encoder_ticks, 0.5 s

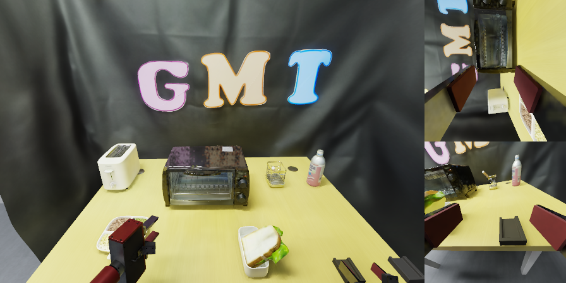R joints 74 -69 -78 -125 31 31 4, 442 -398 94, 98 9 -17, 6 -98 -18, 92. L joints -90 -76 154 -129 53 59 39, 545 186 145, 94 -32 -14, -13 5 -99, 50. Torso joints 469. Base. Camera 85 1 640, 91 0 -41, 0 -100 -1
2894,1258,1164,628,2398,2402,2099,92,1019,1179,3796,576,2657,2717,2490,50,469,0,0,2048

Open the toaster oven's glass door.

2894,1258,1164,628,2398,2402,2099,91,925,861,3762,852,2771,2789,2501,50,469,0,0,2048
